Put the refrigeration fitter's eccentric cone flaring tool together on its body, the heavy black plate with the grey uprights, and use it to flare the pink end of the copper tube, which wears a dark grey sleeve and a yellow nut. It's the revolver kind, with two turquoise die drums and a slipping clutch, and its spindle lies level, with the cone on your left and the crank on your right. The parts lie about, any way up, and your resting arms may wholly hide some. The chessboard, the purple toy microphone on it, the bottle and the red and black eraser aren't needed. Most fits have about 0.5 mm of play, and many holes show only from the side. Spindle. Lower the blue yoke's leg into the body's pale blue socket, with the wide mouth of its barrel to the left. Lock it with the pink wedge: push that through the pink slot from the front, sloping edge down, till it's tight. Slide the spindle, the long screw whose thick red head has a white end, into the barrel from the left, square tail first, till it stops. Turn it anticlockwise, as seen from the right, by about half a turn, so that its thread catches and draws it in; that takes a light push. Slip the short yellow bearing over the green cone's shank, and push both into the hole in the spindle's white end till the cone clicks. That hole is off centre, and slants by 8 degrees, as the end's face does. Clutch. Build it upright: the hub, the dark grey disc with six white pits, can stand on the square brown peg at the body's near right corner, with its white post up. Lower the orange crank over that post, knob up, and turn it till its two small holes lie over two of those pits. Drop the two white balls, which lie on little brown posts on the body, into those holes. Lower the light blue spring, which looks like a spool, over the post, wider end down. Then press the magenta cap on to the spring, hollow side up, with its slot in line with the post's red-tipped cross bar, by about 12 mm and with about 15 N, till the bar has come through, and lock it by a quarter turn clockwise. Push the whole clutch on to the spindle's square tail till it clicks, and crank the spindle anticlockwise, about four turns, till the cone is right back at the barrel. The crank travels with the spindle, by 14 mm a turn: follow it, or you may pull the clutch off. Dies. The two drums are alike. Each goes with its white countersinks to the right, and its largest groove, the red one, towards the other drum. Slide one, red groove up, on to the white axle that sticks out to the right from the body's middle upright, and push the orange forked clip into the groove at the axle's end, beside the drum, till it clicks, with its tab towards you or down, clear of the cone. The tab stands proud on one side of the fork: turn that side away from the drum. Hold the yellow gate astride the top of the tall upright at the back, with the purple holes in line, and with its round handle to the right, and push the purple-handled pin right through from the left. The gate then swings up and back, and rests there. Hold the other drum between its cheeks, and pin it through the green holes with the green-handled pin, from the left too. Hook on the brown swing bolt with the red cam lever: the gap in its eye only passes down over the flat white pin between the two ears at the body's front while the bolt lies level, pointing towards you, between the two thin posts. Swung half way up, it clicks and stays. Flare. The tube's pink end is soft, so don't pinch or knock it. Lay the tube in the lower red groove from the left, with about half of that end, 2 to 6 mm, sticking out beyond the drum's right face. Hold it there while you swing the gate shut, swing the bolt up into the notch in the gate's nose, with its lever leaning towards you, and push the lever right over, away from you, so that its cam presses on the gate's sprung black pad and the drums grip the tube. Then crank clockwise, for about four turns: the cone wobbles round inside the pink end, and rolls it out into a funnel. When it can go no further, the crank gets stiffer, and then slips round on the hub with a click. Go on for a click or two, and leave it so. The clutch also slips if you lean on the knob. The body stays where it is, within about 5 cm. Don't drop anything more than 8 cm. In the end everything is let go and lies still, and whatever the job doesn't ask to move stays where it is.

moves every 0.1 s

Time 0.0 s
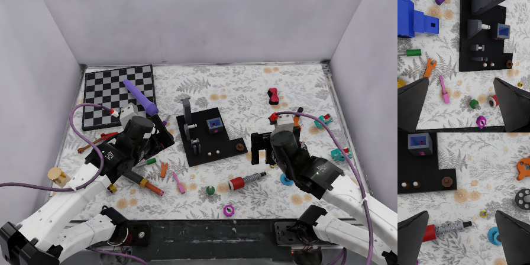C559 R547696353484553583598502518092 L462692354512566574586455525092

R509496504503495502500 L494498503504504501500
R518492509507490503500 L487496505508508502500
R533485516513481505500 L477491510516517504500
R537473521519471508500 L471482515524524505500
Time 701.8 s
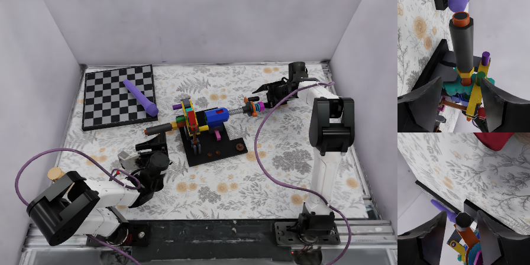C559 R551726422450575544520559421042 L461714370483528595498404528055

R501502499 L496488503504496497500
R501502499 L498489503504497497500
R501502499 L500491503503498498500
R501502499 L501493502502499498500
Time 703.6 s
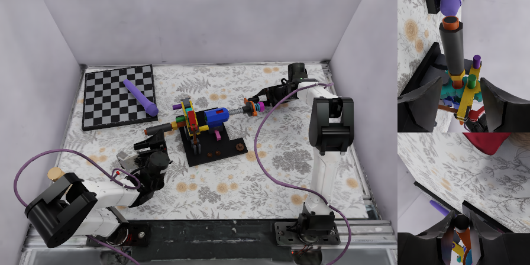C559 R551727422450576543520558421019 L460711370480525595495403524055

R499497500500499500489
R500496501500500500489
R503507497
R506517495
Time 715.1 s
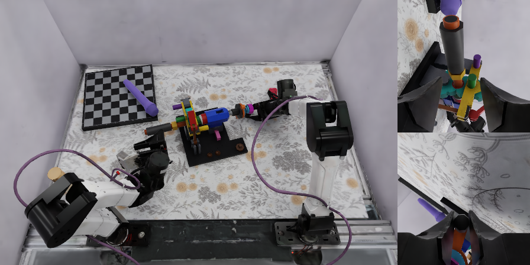C559 R543736410449576541520557420019 L460711370480525595495403524055

R508501469
R510495454
R510488447
R507475453
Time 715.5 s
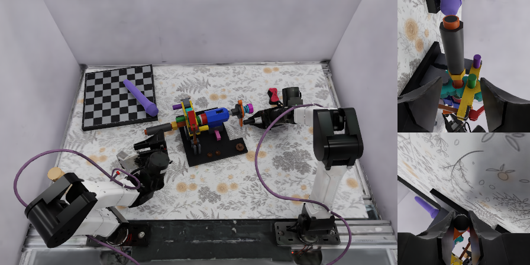C559 R546734401452576543519557420019 L460711370480525595495403524055

R505465460500497502490
R501456470499497502490
R498450479499498503490
R493449493498498503490
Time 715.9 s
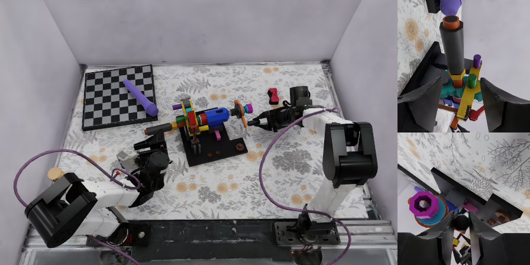C559 R548720392452576544521559422019 L460711370480525595495403524055

R490449505498498503490
R486457519496498503490
R484466526496499502490
R482481534495499502490
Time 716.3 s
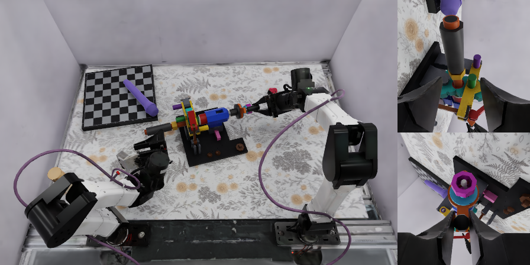C559 R545706399452575544521559422019 L460711370480525595495403524055

R481488540496499503490
R480500545498499503490
R479511546499499503490
R480525541
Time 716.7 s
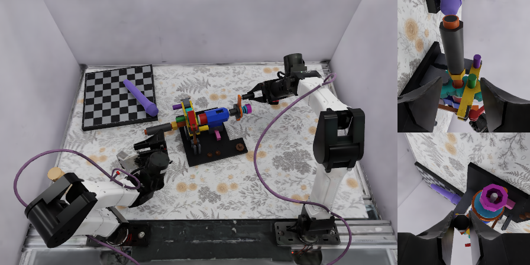C559 R542706411451577541521556420019 L460711370480525595495403524055

R481535538
R482548531
R483560526
R488569513503499499490
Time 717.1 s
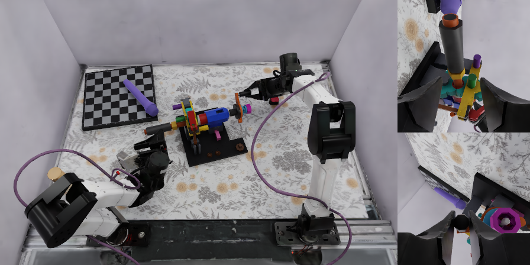C559 R540711417449575542519557420019 L460711370480525595495403524055

R494576499
R500567476
R503561460497497498490
R505549453495496498490
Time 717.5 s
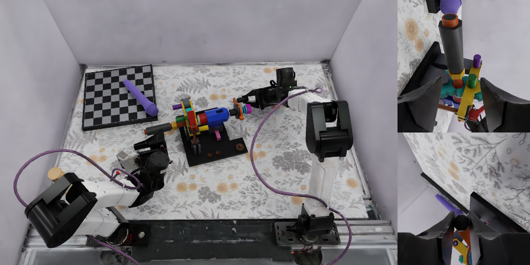C559 R540723420449569551515565426019 L460711370480525595495403524055

R506545446491495496490
R504545447485494496490
R502546448482492497490
R501547449479491497490
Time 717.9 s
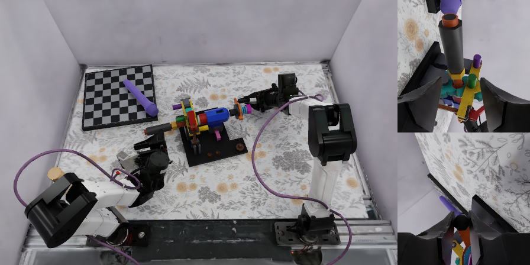C559 R541723419452564560513573433019 L460711370480525595495403524055

R500547449479491497490
R500547449478491497490
R500546449478491497490
R500547449478491497490
R500547449478491497490
R500547449478491497490
R500547449478491497490
R500547449478491497490
R500547449478491497490
R500547449478491497490
R500500500500500500490
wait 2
R500503497
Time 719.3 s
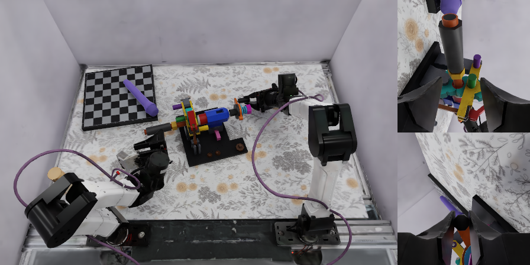C559 R541723419452564560513573433019 L460711370480525595495403524055

R500503497
R497508496492497498490
R494512494485495496490
R493519492478493495490
R492530490475492493490
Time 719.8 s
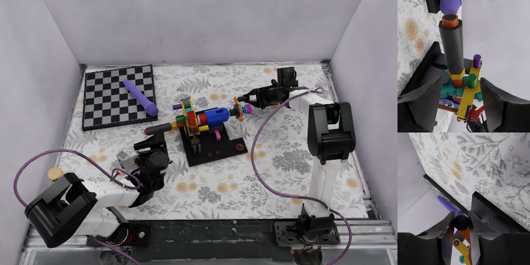C559 R541721420452569554515567427019 L460711370480525595495403524055

R496544484477494493490
R500554479480496492490
R501558475484497493490
R502564470485496493490
